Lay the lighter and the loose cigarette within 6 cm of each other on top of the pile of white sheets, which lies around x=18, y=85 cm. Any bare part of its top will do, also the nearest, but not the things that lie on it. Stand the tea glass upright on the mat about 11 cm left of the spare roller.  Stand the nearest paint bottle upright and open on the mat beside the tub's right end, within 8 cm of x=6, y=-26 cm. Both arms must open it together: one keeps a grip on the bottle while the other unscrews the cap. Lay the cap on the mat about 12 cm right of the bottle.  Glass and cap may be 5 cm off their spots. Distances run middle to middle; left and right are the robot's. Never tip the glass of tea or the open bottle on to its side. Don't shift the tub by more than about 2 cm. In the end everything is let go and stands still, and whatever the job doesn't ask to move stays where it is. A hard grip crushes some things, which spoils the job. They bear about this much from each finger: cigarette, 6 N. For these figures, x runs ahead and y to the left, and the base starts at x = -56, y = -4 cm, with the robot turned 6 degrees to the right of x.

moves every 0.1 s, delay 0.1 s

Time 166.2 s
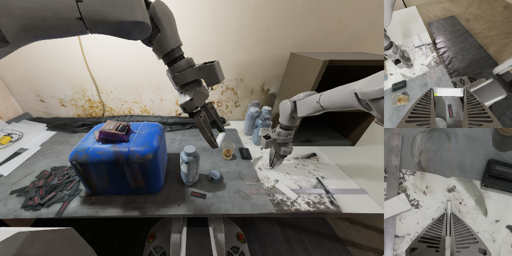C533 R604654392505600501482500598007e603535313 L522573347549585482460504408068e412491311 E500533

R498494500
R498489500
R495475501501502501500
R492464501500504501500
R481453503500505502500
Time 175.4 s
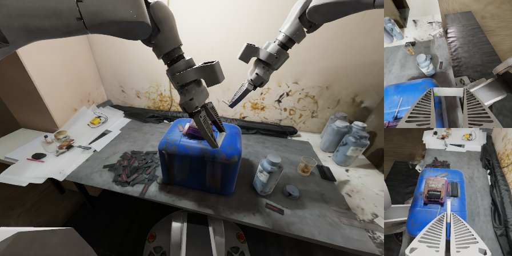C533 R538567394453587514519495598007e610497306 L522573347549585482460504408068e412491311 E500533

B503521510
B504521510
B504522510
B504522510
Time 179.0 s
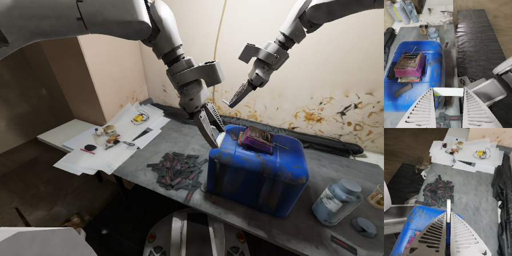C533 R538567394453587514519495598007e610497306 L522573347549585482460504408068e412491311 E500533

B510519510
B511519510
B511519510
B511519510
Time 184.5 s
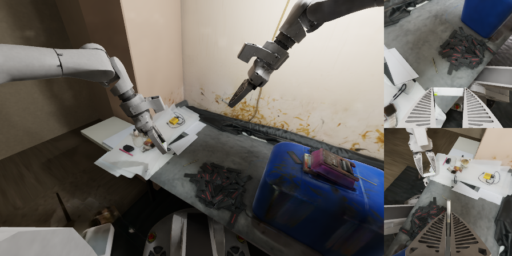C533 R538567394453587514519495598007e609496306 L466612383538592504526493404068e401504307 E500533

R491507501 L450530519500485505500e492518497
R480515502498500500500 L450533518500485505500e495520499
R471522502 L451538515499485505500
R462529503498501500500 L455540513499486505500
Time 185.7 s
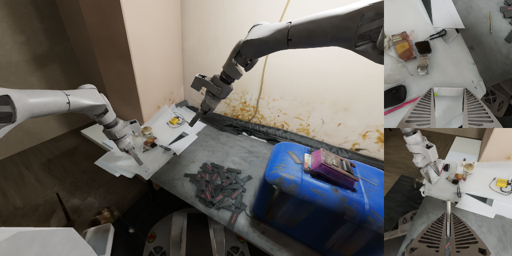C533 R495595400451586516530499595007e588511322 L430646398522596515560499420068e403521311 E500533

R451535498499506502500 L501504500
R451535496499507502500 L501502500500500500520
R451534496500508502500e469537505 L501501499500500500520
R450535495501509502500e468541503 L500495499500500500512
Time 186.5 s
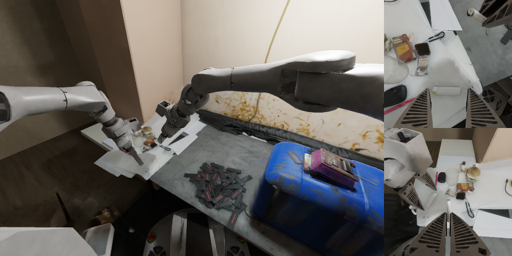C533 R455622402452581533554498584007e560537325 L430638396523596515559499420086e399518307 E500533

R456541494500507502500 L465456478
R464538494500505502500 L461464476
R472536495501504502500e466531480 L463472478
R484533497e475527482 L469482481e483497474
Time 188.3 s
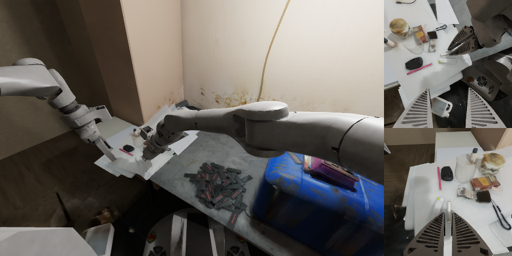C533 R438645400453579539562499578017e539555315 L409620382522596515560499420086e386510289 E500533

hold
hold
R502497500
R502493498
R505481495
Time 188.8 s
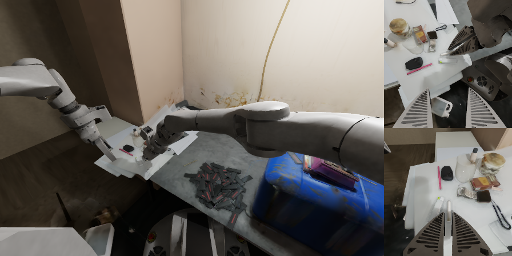C533 R439645400453579539562498578017e542554316 L409620382522596515560499420086e386510289 E500533

R508469493
R512460493
R514456492
R512461493500500500532
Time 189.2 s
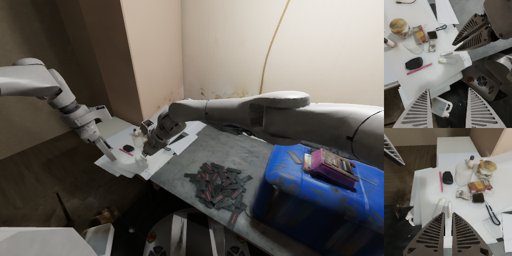C533 R442633397453579539562498578017e549551320 L409620382522596515560499420086e386510289 E500533

R510468494500500500532e517494505
R506478495500500501517e510498502
R505490495
R503496497
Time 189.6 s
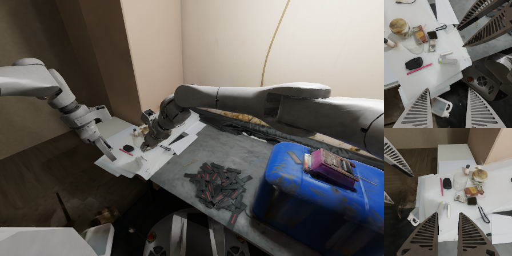C533 R445622395453579540562498578049e556548322 L409620382522596515560499420086e386510289 E500533

R500496498
R499497499
R499497499
R499497499
R499497499
R499498499
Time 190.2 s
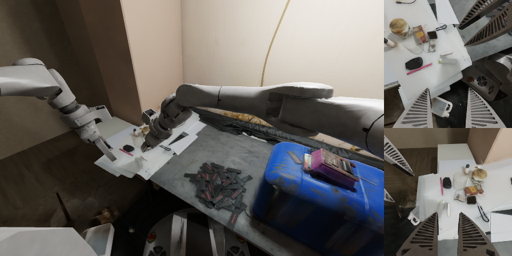C533 R446622395453579539562498578049e557547322 L409620382522596515560499420086e386510289 E500533

hold
hold
hold
hold
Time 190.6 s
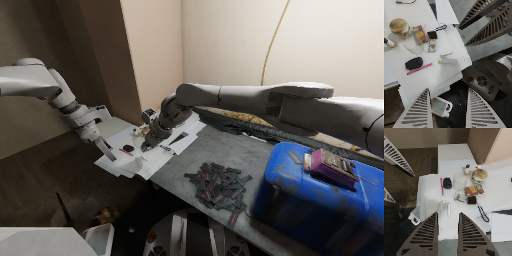C533 R445621394453579539562499578049e557547322 L409620382522596515560499420086e386510289 E500533

hold
hold
hold
hold
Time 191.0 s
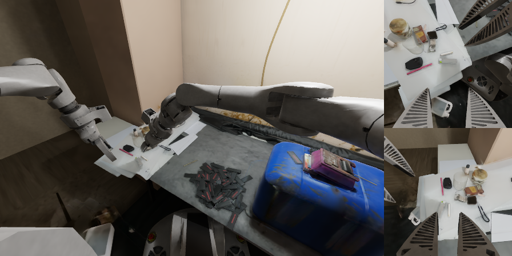C533 R445621394453579539562499578049e557547322 L409620382522596515560499420086e386510289 E500533

hold
hold
hold
hold
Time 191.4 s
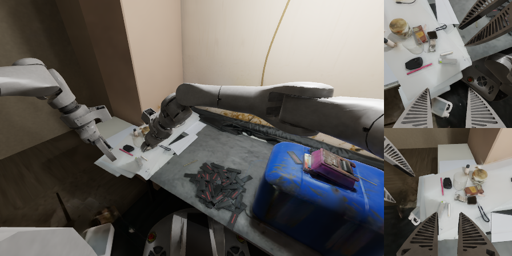C533 R445621394453579539562499578049e557547322 L409620382522596515560499420086e386510289 E500533

done
